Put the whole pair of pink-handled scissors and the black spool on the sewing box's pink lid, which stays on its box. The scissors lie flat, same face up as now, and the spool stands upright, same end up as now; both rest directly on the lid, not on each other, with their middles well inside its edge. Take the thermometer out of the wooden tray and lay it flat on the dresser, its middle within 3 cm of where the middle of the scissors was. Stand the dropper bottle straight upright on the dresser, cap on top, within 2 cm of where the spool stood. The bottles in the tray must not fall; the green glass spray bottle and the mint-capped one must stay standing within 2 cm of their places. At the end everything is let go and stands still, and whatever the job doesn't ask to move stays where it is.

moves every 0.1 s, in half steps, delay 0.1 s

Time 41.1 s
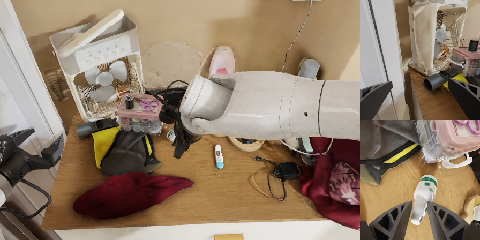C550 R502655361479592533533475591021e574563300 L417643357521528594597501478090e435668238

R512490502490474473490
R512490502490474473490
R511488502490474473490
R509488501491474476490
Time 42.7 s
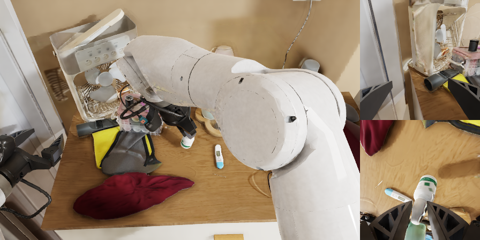C550 R509649363540591503447520583021e527563301 L417643357521528594597501478090e435668238

R497502514490476478490
R496510511492480482490
R498514508495486488490
R499510502497492494490
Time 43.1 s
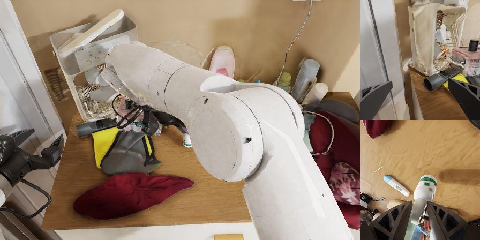C550 R508650365551586505439532572021e520569302 L417643357521528594597501478090e435668238

R499508502
R497512501
R500514500499500497490
R500514500
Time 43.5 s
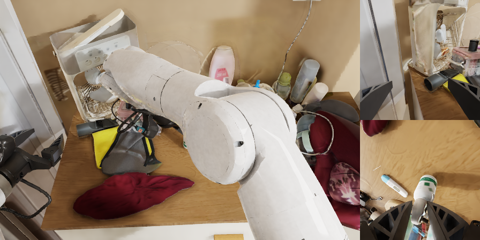C550 R508652365552585505439533572021e519571302 L417643357521528594597501478090e435668238

R498512499
R498506499500500500519
R500502500500500500519
R500500500500500500515
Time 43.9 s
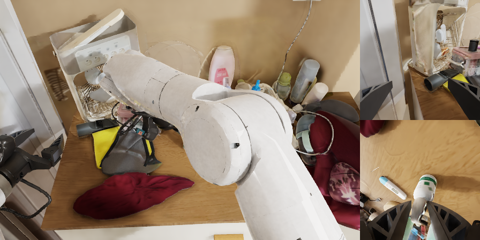C550 R508653365553585505439534571037e519572303 L417643357521528594597501478090e435668238

hold
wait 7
R500494500
R498488499
R497470498
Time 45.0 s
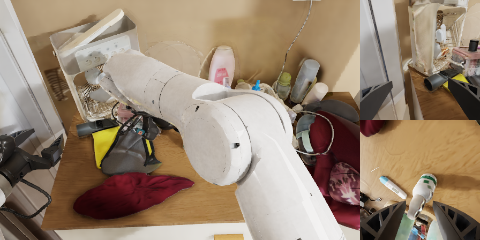C550 R508652365553584505439534572039e519571302 L417643357521528594597501478090e435668238

R496458495
R498444487
R501436478
R505440475
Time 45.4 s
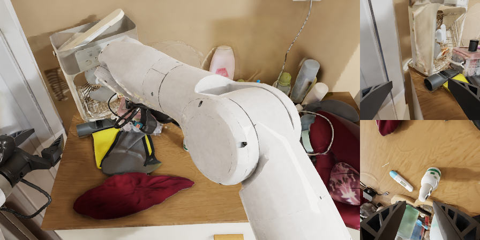C550 R508644363553585505439534571039e519566300 L417643357521528594597501478090e435668238

R509448475
R508466477
R507476483
R503490490
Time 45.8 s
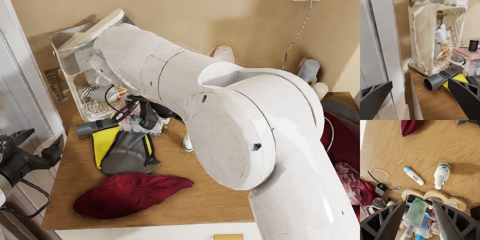C550 R510634358553584505439534571039e520558295 L417643357521528594597501478090e435668238

R499498497
hold
hold
hold
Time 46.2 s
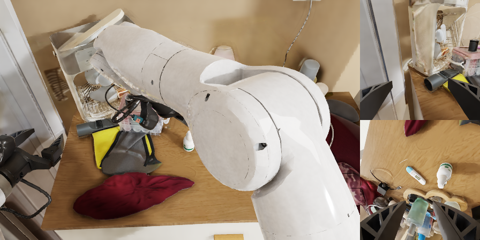C550 R510633358553584505439534571039e520557294 L417643357521528594597501478090e435668238

hold
hold
hold
hold
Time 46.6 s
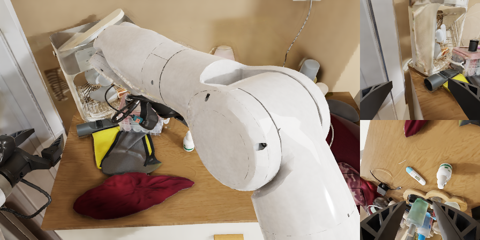C550 R510634358553585505439534571039e520557294 L417643357521528594597501478090e435668238

hold
hold
hold
hold
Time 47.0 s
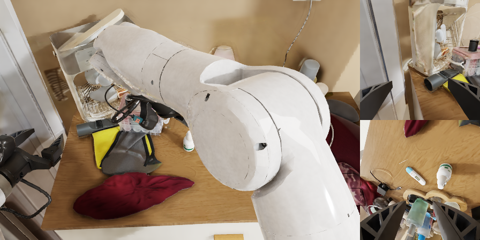C550 R510634358553585505439534571039e520557294 L417643357521528594597501478090e435668238

hold
